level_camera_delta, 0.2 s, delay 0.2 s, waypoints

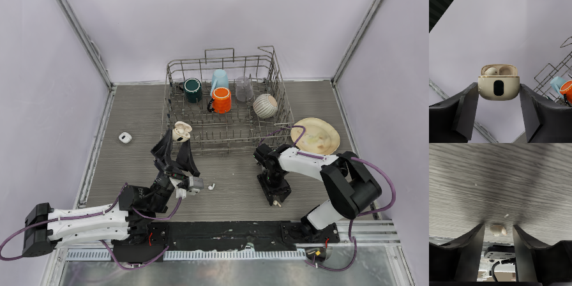R 209 929 295, 4 99 -12, 96 0 29, 41. L -113 567 353, 47 -51 72, 67 74 9, 54. Camera 941, -2 86 51, 100 3 0

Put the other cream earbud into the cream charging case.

R498502500500499501487 L500500499500500500489
